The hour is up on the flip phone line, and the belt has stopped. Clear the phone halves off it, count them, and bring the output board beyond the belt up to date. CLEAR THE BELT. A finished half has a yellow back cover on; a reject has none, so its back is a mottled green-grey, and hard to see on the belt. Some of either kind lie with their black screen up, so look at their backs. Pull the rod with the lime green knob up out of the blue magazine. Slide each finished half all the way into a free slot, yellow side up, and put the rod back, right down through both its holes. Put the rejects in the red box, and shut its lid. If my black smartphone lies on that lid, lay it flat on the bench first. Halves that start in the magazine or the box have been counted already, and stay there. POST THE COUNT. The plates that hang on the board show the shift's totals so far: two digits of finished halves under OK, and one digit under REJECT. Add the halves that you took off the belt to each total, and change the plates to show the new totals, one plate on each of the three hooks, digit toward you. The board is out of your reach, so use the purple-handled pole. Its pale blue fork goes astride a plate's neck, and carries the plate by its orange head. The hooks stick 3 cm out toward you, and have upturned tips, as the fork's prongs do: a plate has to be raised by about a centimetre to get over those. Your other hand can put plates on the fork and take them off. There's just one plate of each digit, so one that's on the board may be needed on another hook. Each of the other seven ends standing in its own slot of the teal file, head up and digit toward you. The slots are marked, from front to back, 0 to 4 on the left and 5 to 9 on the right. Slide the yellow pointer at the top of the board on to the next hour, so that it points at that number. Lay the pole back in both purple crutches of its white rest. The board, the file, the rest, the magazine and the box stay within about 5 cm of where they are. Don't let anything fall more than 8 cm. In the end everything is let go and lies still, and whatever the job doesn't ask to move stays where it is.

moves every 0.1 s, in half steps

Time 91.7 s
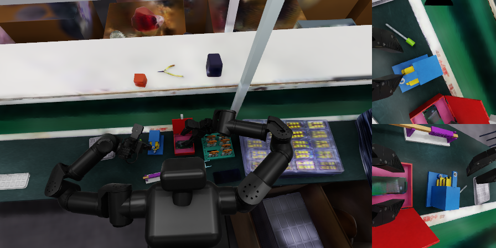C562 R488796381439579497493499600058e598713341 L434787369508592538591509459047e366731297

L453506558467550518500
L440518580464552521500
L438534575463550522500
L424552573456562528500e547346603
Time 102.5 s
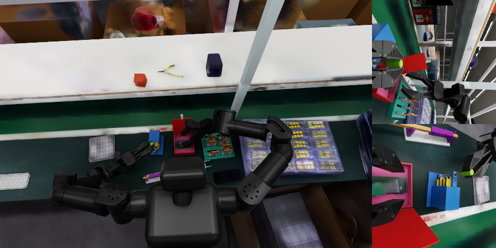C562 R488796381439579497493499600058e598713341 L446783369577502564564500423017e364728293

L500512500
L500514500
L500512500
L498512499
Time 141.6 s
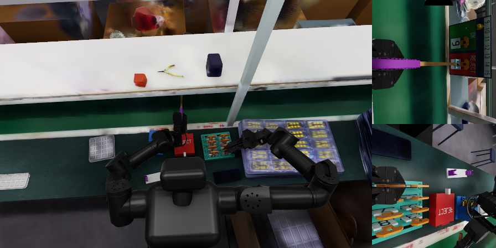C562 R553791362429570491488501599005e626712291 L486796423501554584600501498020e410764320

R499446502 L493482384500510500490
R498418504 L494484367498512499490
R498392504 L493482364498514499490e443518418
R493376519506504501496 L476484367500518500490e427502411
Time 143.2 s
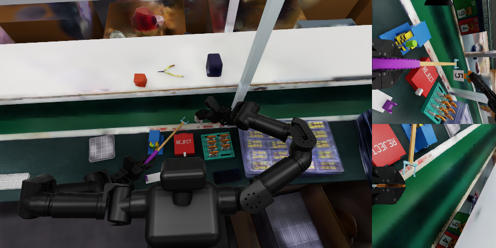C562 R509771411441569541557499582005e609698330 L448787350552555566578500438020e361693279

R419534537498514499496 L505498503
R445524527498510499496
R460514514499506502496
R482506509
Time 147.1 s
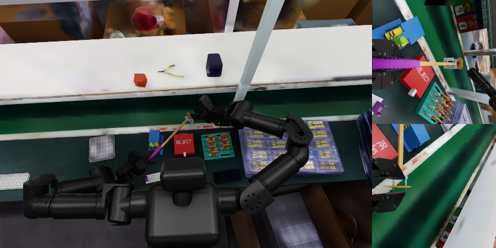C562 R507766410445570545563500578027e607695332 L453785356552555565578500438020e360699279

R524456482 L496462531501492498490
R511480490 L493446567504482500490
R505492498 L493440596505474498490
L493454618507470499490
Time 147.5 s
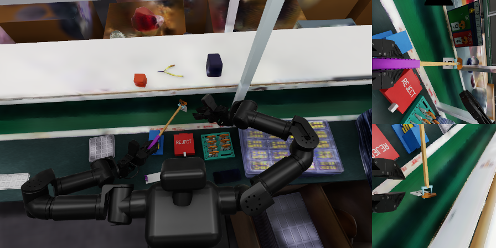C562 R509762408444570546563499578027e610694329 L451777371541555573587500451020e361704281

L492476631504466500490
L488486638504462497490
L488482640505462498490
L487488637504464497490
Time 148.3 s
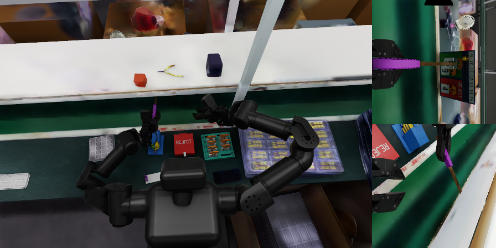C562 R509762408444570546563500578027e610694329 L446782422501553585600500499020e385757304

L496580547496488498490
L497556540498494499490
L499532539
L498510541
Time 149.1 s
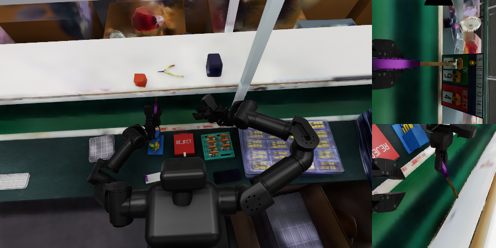C562 R509762408444570546563500578027e610694329 L446791434497554584600500503020e394762310

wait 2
L497504507
L496506514
L496504518
L500502518
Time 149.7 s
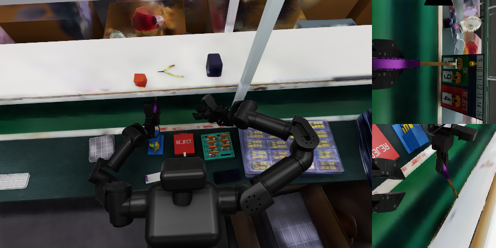C562 R509762408444570546563500578027e610694329 L445792437497554584600500503020e395761312

L501502521
L501502522
L501508516
L500514509
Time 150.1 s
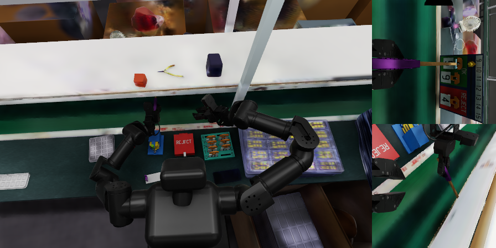C562 R509762408444570546563500578027e610694329 L444792440497553584600500503020e396761314

L504522502
L503524499
L502526496
L500526496
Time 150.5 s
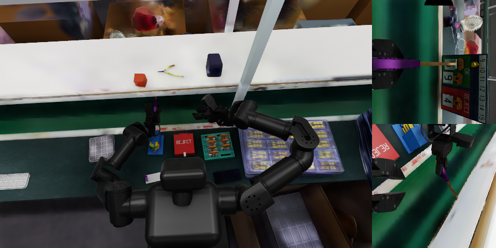C562 R509762408444570546563500578027e610694329 L444796441497553585600500503020e397762314

L502518496
L504510497
L503504499
L503504499
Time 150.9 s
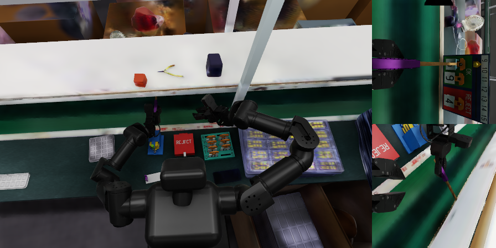C562 R509762408444570546563500578027e610694329 L444798441497554584600500503020e397762313

L503504499
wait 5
L501500487
L501498474
L500498467
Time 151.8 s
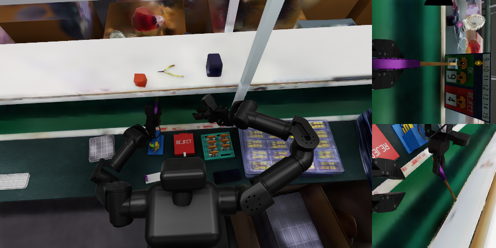C562 R509762408444570546563500578027e610694329 L445798437498554584600500503020e396763311

L499496464
L514496456
L528496449
L563496465
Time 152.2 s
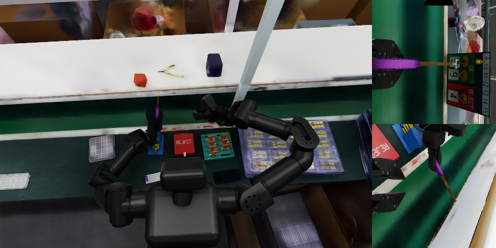C562 R509762408444570546563500578027e610694329 L449797429497554584600500504020e395764307

L587498483
L578498508e561524524
L545500527e550514526
L510500536
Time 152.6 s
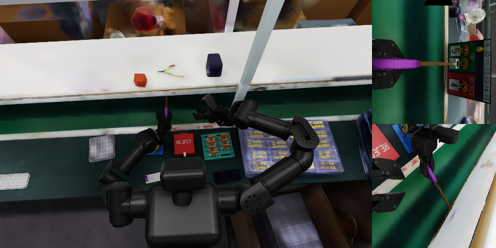C562 R509762408444570546563500578027e610694329 L462798431498554584600500503020e404768311

L499498535
L495500520
L499498506
hold
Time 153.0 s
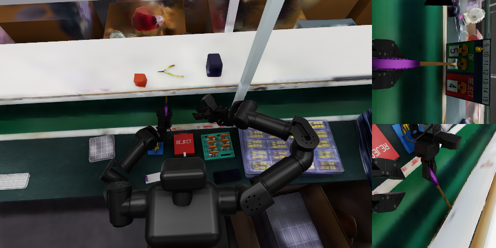C562 R509762408444570546563500578027e610694329 L462798434497554584600500503020e406768313

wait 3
R500512500 L498498508497500501490
R500526500 L497498516
R489538508 L495494524
R477542516 L497496525
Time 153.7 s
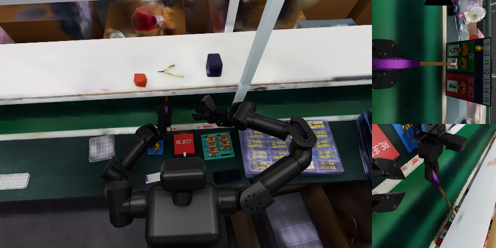C562 R507766410444569546563499578027e609696330 L462797437497555584600500503020e407766316

R477534516 L497498525
R484526510 L497498525
R492514507 L497490516
R496506503 L498480508
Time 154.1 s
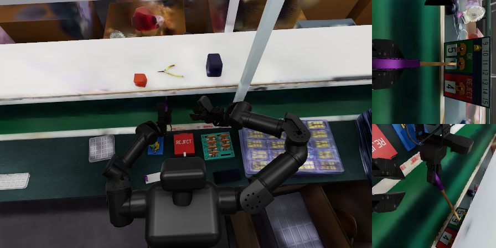C562 R505770411444569545563500578027e606697334 L462797441497555584600500503020e409765318

L498474504
L498470504
L498476495
L497482488
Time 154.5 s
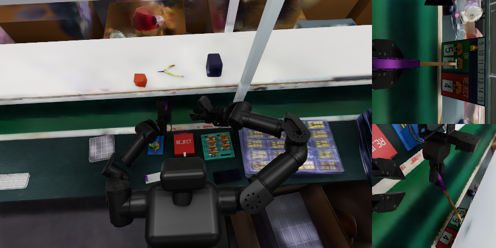C562 R505770411444569545563500578027e606697334 L462792440497555584600500503020e408765319

L497490479
L499496473
L499500464e497518474
L499498460e495518469
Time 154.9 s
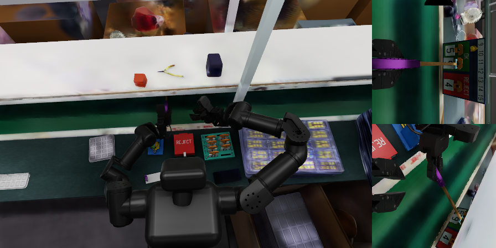C562 R505770412444570546563500578027e606697334 L462792434497555584600501503020e406766315

L498484453
L498468448502504501490
L493432439504512500490
L488406431504518500490
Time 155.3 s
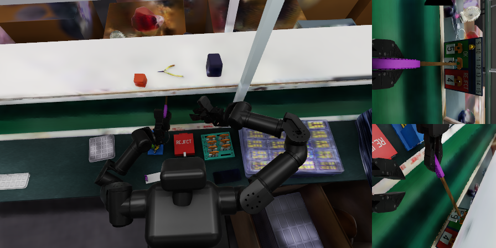C562 R505770412444570546563500578027e606697334 L462786423501555583600501498020e401767309

L483422408504524500490
L480456387504530500490e410472414
L481488370502536501490e403458391
L480494367500536500490
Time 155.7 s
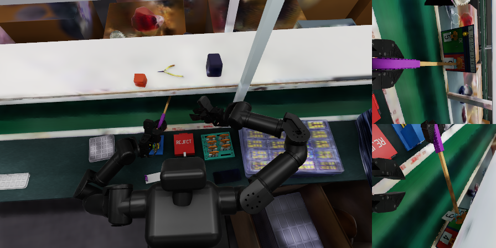C562 R505770412444570546563500578027e606697334 L459775398523553582596500473020e380757291

L479498366499534502490
L480500367501534503490
L483510366499536502490
L486520359497538501490e506452326
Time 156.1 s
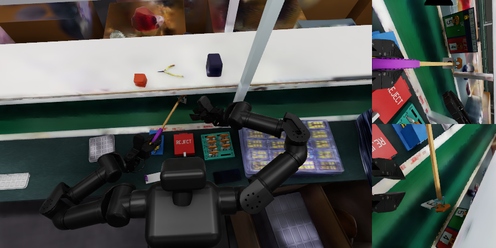C562 R505770412444570546563500578027e606697334 L455775378538552576589500455020e364735272

L487542368496536503490e533490326
L475568384495526506490e537482350
L478566430491512505490
L494540462494506499490
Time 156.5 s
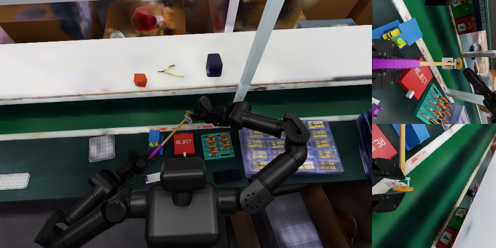C562 R505770412444570546563500578027e606697334 L453785357551555566579501438020e370733247

L495516487
L500506496
hold
hold
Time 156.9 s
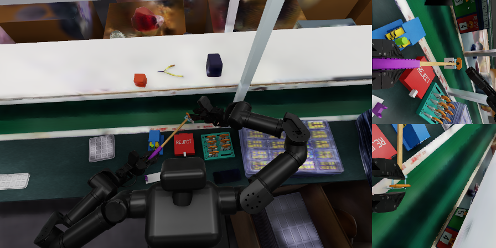C562 R505770412444570546563500578027e606697334 L453787356552555565578500438020e370733245

hold
hold
hold
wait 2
R491514509500500500493
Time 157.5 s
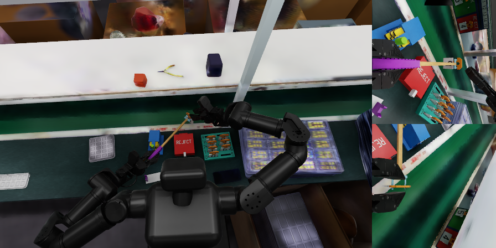C562 R504771412444569546563499578026e605697335 L453787356552555565578500438020e370733245

R483528518500500500493
R478538518498498499494
R476536518
R478530514
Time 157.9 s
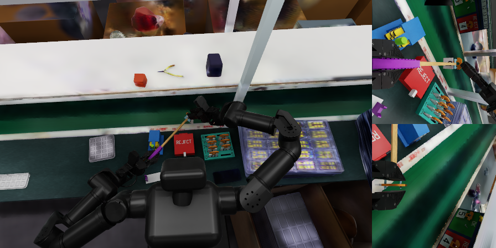C562 R500777416444570545563499578020e601699339 L453787356552555565578500438020e370733245

R479526512
R490516507
R497506501
R500500500499500502480
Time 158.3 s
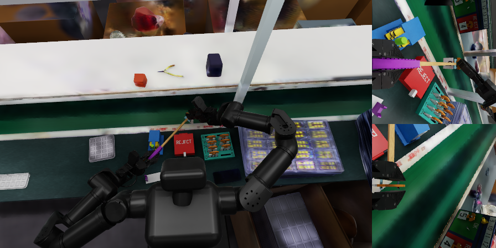C562 R498779417444570545562500578017e598700341 L453787356552555565578500438020e370733245

R500500500499500502480
R500500500500500500487
hold
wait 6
R500488500
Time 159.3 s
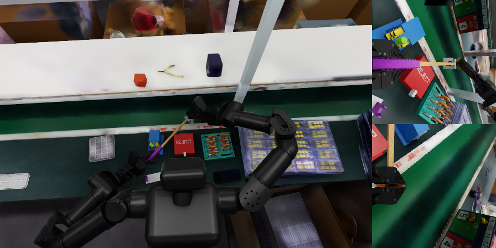C562 R498779417444570545562500578005e598700341 L453787356552555565578500438020e370733245

R500478500
R499480502
R501490503
L486500482
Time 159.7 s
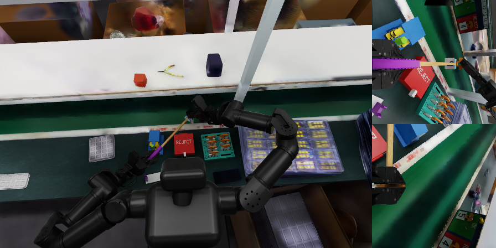C562 R498777417444570545562500578005e599699341 L453786355552555565578500437020e371732244

L474500466
L469502463
L471502467
R499476502 L483502481
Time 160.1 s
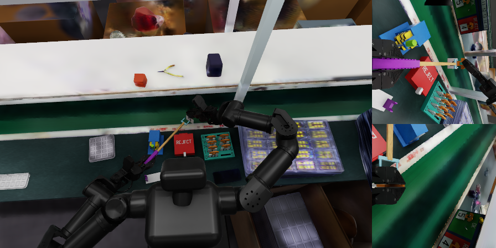C562 R498777417444570545562500578005e599699341 L448786349552555565578500437020e375728233

R500452500 L493502492
R521446483502490501496
R543456460502482501496 Le492488507
R569476442502476501496 Le489488508
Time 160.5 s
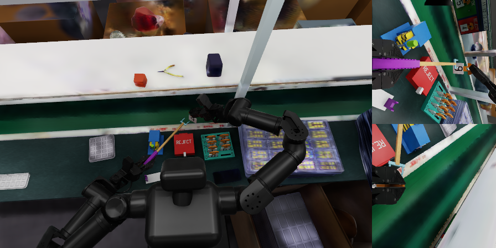C562 R504768411440570539554500584005e606696334 L447786348552555565578500437020e375727233

R577486430502470501496
R586492430500468500496
R587488432500466500496
R596488455500464500496 L498488519500496500490
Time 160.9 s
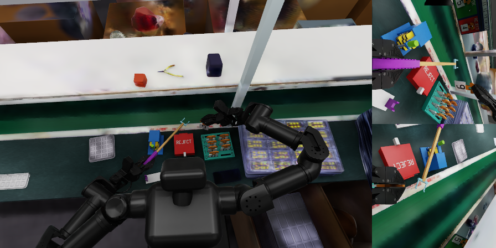C562 R521766396431570521529500596005e618699318 L447786349552555565579500438020e375727234

R602488471499460502496 L496476536500490500490
R611488499502460501496 L497478558504486500490
R614490516500458500496 L496492569504484500490
R594514520500466500496 L498506552502488501490
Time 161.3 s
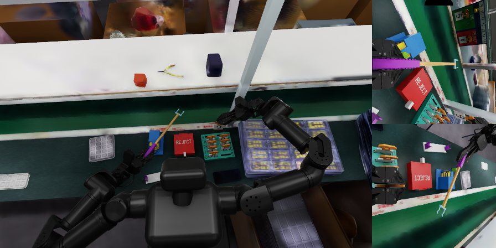C562 R542763394427569498497499600005e620701313 L445784360544554571585501447020e371731242

R570538520501474498496 L500510533502494501490
R537568506497486496496 L502508514e488498525
R514586504 L502504505e491492514
R503590495
